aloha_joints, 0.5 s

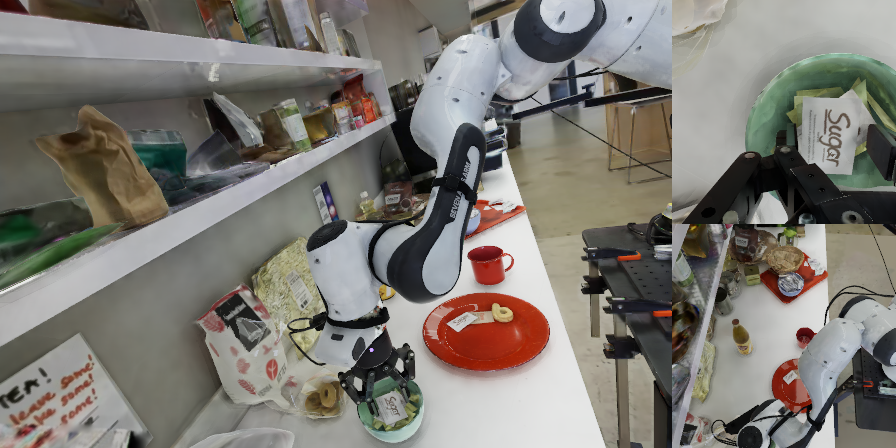R joints 7 53 28 -90 -33 133 -77, 586 355 51, 0 0 -100, -80 -60 0, 54. Camera 346 746 537, 48 -83 -29, -87 -40 -31
[0.130, 0.924, 0.490, -1.574, -0.569, 2.329, -1.338, 0.61]

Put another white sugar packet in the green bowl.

[0.105, 0.844, 0.515, -1.612, -0.531, 2.282, -1.361, 0.62]
